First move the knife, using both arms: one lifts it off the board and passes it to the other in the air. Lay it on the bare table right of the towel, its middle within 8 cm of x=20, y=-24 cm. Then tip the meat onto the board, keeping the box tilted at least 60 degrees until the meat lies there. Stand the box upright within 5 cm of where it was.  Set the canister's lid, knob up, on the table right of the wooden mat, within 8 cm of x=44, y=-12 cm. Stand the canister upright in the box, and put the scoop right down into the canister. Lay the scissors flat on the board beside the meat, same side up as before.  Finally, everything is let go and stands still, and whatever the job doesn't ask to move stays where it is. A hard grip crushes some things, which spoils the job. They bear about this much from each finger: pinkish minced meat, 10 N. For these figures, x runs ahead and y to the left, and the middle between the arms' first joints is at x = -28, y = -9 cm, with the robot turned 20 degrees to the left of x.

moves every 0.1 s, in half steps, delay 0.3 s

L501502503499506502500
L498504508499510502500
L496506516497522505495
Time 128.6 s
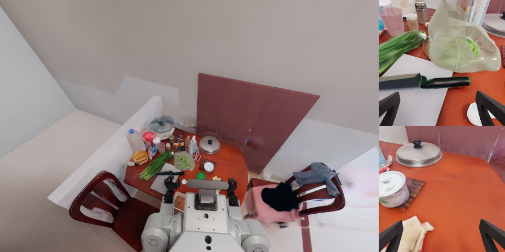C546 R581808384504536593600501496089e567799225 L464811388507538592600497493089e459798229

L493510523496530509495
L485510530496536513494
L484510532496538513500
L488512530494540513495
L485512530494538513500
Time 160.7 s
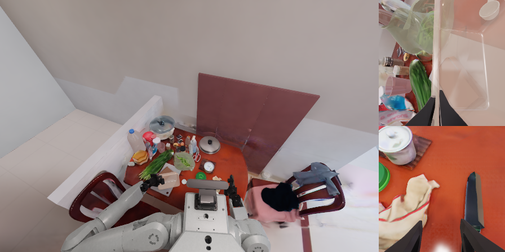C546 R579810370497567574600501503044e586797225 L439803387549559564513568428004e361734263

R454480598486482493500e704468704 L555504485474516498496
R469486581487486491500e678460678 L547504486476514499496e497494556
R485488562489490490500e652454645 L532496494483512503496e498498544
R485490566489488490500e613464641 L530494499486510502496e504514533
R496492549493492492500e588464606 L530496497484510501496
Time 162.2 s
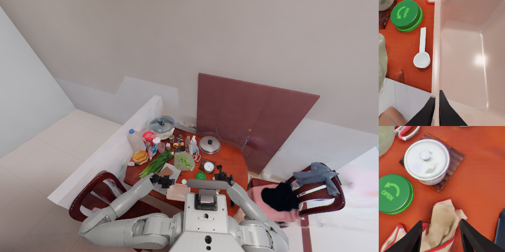C546 R561809394486577562598500521044e633788275 L465811372562578510487522403004e366748282

R488494528 L526510497485508504496
R496488554500498496500 L537518494478512505496
R472494556498494499500e497484574 L545528491475514505496
R454504553495490502500e496478585 L550534489473516505496
R471492546497494501500e506470572 L539518497483510503496
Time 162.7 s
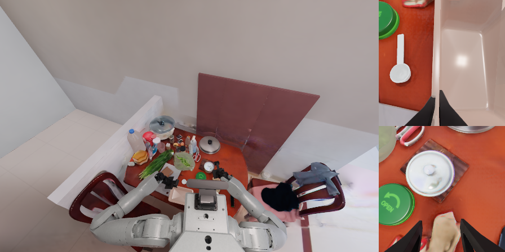C546 R558808402486579560597499525044e634785289 L472816367560579491477506403004e373759288

R487484549500498500496 L524516505490506502496
R492488543499498497500 L514520503492504503496
R487498531e507472548 L511524501492504503496
R480502522497496501500e514466547 L511520496493504501496
R488494519 L511512496494504499496
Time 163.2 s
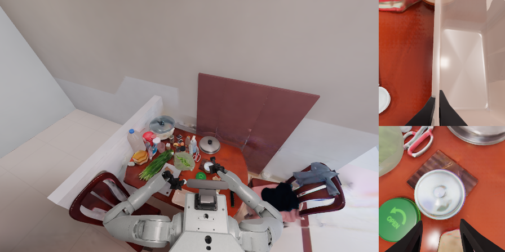C546 R551808412483580557596499530042e633781302 L481824364555578472468489406004e383770296

R513486529 L506510501
R510494521501502498500e522464531 L504510502
R497502510e527456536 L502512501
R501498512498498499500 L504514497497500501496
R514484525 L503512499
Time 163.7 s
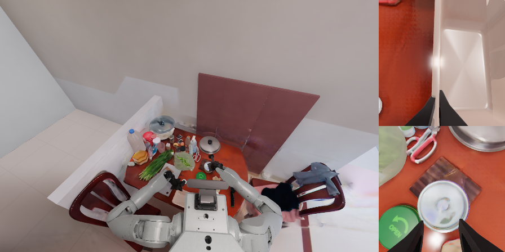C546 R547809416481581555595500532041e634777310 L482829364554578467466484407004e386773298

R510490516e513476518 L503506499497502501521
R503500504e513480513 L500500500500502500521
R506500501 L500500500500500500517
R512492508
R509498504
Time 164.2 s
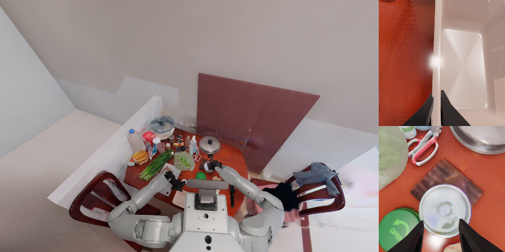C546 R545809417480582554594501533041e636772316 L482831364553578466466483408015e387774298

R504502500
hold
hold
hold
hold
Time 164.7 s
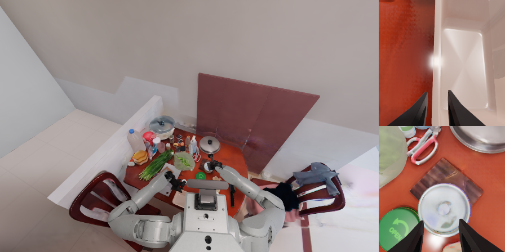C546 R546809418481582554595501532041e637770317 L482831364553578466465483408024e387774298

hold
R500510504 L498492504
R499520506 L496482504
R499542515e503486517 L490460511
R497554519e500484522 L488438519
R500546522 L480426526
R505532530 L480428526
R498526517 L485448517
R487520507e496492516 L490468511e482470518
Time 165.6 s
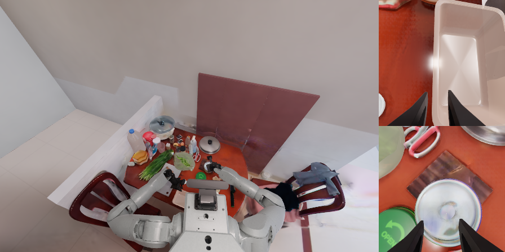C546 R546819419480583553594501533041e638768319 L482823365554577465465483408024e385772300

R488510501500498500460e500490513 L496486504e487478513
R495500502500498500460 L494494504
R500502500500500500474 L496496507
R500504500500500500480
R500504500500500500480
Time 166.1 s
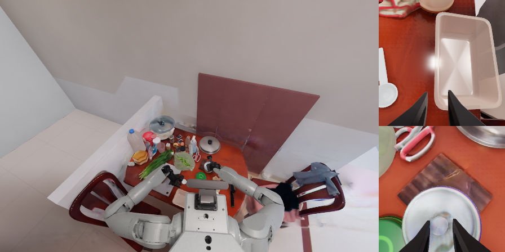C546 R546823422481582554594500533023e637767321 L479814368554577465465482408024e382766303

R500504500499500502480
R500492500
R502482501
R498468499
R497460501
R497458501e513470518 Le492486507
R498462504e514466521 Le491484509
R500462509 L497496501
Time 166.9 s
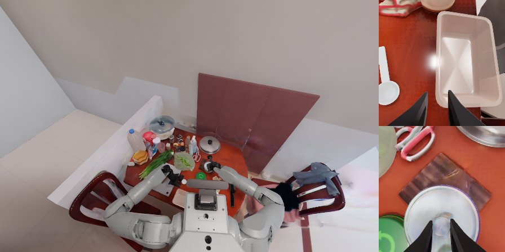C546 R546820422481582553594501533020e638766322 L479814368553577465465483408024e381766303

R501468512 L496496503
R498476504
R497478501e511474514 L502502496
R497476501e512470517
R502468510
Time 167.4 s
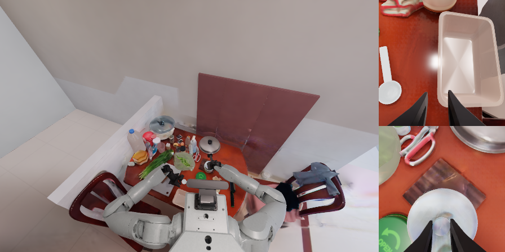C546 R546815422481582554594500533020e640762324 L479814369553577466465483408024e381765304

R500472509 Le495488506
R497484505 Le495488506
R496492500 L496498503
R496492500 L498498504
R496492500
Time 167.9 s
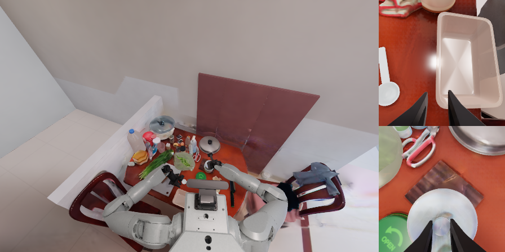C546 R547812422481582553594501533020e641759325 L479814368553577465465482408024e380764305

R497494501
R497494501
R499496502
hold
hold
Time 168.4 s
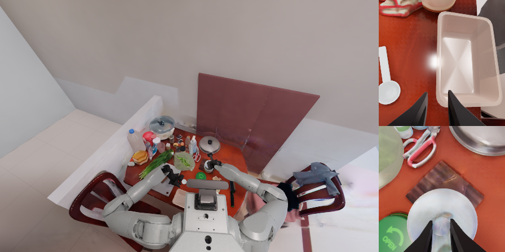C546 R546812422481582554594501533020e641759325 L479814369553577465465483408024e380763305

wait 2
R510500503 L508500506500498500500
R520500505 L513498513500494500500
R544502511 L530496529501488498500
R565502517 L545496540503484499500
R581504522e536462486 L557494546504482497500
R586506525e536460486 L560492550504480497500
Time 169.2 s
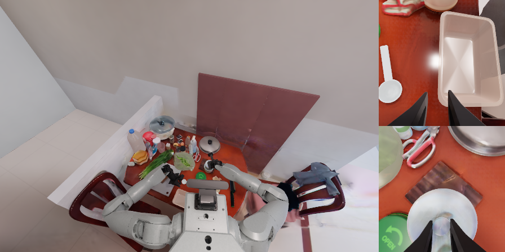C546 R548811422480582553594502534020e643757325 L479814370554578467468483407024e381764306

R582506528 L558494549502480496500
R575512524 L557494551504480497500
R571526520 L558492554503480499500
R570534517 L559492552503480499500
R568542516 L559494552504480497505
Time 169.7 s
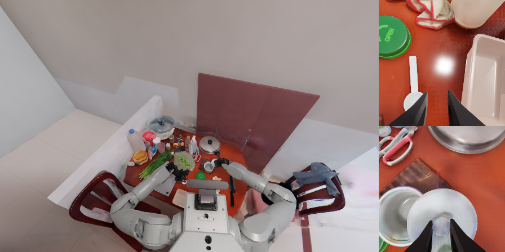C546 R566813428480582554594501534020e650750321 L493813382559578479486485402024e390772311

R564546514 L558496549502480496505
R563552513 L558498549502478496500
R558556513 L560496550504478497500
R551562510 L561496548504480497500
R546566507 L561498548501480498500
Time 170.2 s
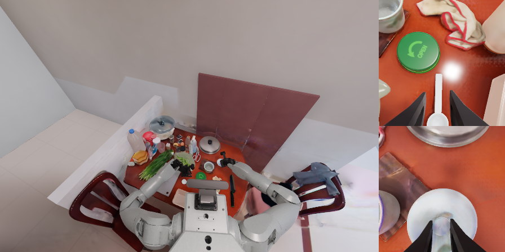C546 R579820431480581554594501533020e653749318 L504812394562578491502487401028e400778317

R532570503 L560500550501480498500
R523572503 L560500550504480497500
R504556500 L561500548504480497500
R496540498 L559502547502480496500
R493522496 L562504546502480496500
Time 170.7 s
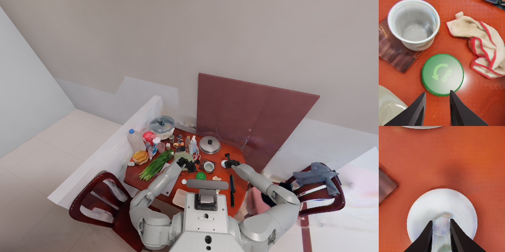C546 R593835435482581555595500532020e652750317 L518813408563578507522490403028e416786321

R496510500 L561504548502480496500
R496508498 L561504544501482498500
R496508498 L555502538501484498500
R496506498 L541500529501488498500
R497506496 L532500525499490497505
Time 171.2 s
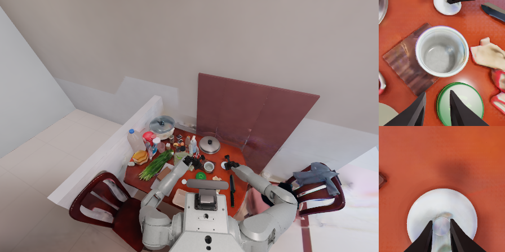C546 R592840434481582555595500532020e651753317 L530814419561577518538492408028e431792324

L526502520499490497505
L522500518498490499500
L518500513499492502500e456458552
L507496513e467464544
L487490531503494504500
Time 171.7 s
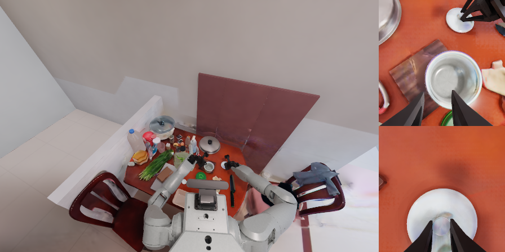C546 R592840435481581555595500532020e651753318 L539815426561575526547492412032e441793327

L495492529504492502500
L511504510
L515506501498498499500
L506504505
R500502500498500499518 L509502500
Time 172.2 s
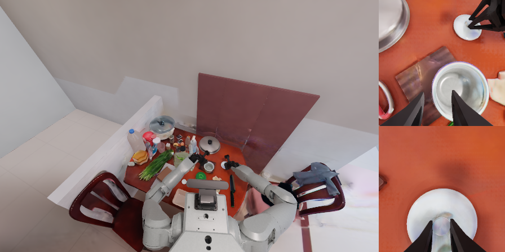C546 R592840435481581555595500532020e650753318 L541814430559575530552493415032e436787334

R500500500498500499518 L505500498
R500500500500500500517 L505498498
L504500497
hold
hold
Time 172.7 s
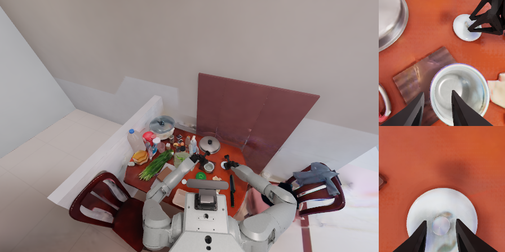C546 R592840435481582554595500533035e650753318 L542815430558576529552493415032e437787335

hold
hold
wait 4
R503490495500500500512 L501510503
R507478490501500498512 L502522505
R512454481500500500518 L504538509
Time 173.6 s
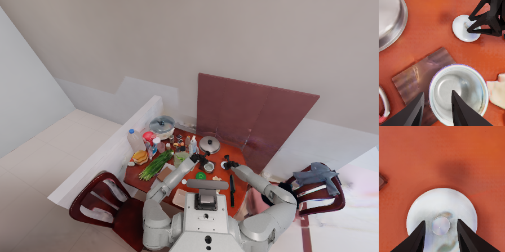C546 R592840435481582554595500533037e651753318 L542815430559575529552493415032e438788334

R523436476500502500512 L508548511
R527442482501502498507 L508542506e500494509
R529436487504502497512 L509534504e497492510
R523432480501502498512 L505530507
R511442479500500500508 L501514516
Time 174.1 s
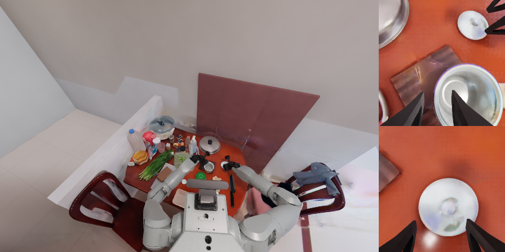C546 R592834429480582553594501534058e655749314 L543822432558576530553492415032e439788335

R516454490502500501513 L500512513
R517466493501500498512 L502514505
R512478495500500500507 L504506504503500499467e496492509
R504486500 L504500502502500501467e493492510
R502492505 L498498504502500501481
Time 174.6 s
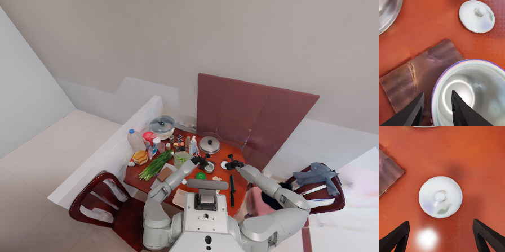C546 R596822425481582554594501533076e660743309 L544829432558576529553492415032e440788335

R502494505 L496498503500500500490
R502494505 L496498503500500500490
R500494504 L496498504500500500490
R501496503 L496486503
L496474503
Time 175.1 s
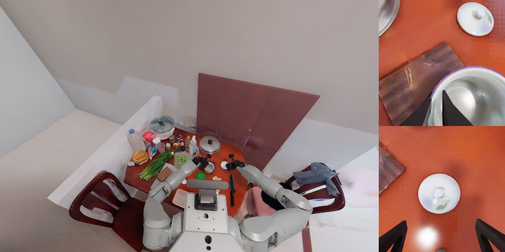C546 R597821424481582553594500533080e661742308 L546830432559575530552493415010e440787336

L496460504
L504446506
L507442508e485480522
L508450506e482478522
L502458505
